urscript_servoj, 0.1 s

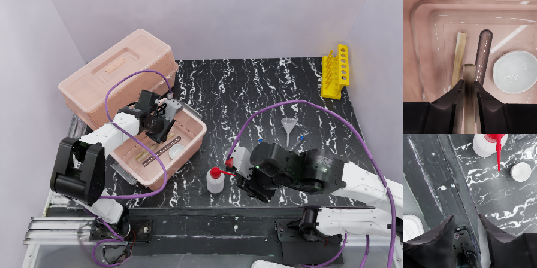R joints 69 56 63 -62 0 0, 76 -100 211, 20 53 -82, 94 -34 1, 29. L joints -17 91 57 -29 11 20, 323 182 66, 37 -32 -87, -65 -76 1, 14. Camera -176 11 941, 50 3 -86, 1 -100 -3
servoj([1.2126, 0.9720, 1.0972, -1.0834, -0.0053, -0.0087]) # right
rq_move(173) # right
servoj([-0.3012, 1.5934, 1.0033, -0.5109, 0.1980, 0.3518]) # left
rq_move(216) # left

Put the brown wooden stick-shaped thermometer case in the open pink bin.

rq_move(172) # right
servoj([-0.2974, 1.6020, 0.9586, -0.4160, 0.2274, 0.3599]) # left
rq_move(255) # left
